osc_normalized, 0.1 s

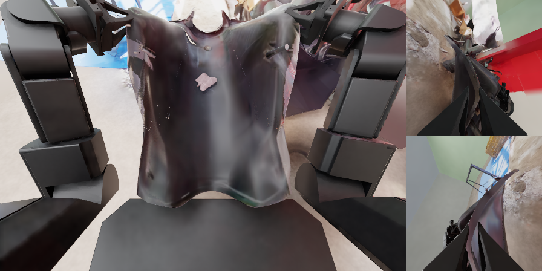R 647 -174 565, 68 73 -8, 21 -30 -93, 14. L 627 191 563, 72 -65 -24, -13 -46 88, 17. Base. Camera 220 25 751, 50 0 -86, 0 -100 0

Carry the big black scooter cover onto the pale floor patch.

[0.000, 0.000, 0.000, 0.000, 0.000, 0.000, 1.00, 0.000, 0.000, 0.000, 0.000, 0.000, 0.000, 1.00, -0.013, -0.009, 0.016]
